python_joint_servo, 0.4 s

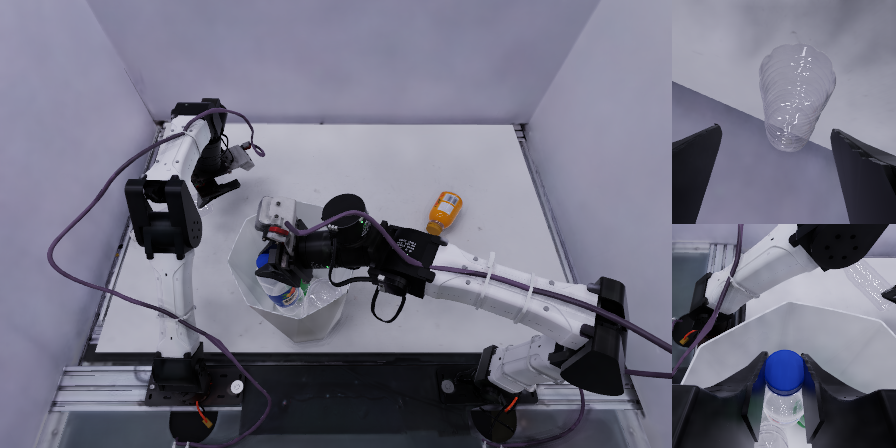R joints 64 84 75 -8 -21 -9, 151 131 297, 8 96 -28, 100 -7 5, 29. L joints -2 138 129 -80 -16 53, 454 369 89, 3 29 -96, -81 -55 -19, 93. Camera -110 10 854, 51 0 -86, 0 -100 0
right.servo_j([1.111, 1.469, 1.308, -0.143, -0.363, -0.155])
right.gripper.move(0.029)
left.servo_j([-0.037, 2.406, 2.260, -1.402, -0.288, 0.932])
left.gripper.move(0.093)

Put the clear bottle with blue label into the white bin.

right.servo_j([1.110, 1.506, 1.220, -0.021, -0.373, -0.152])
right.gripper.move(0.022)
left.servo_j([-0.060, 2.508, 2.241, -1.403, -0.365, 0.925])
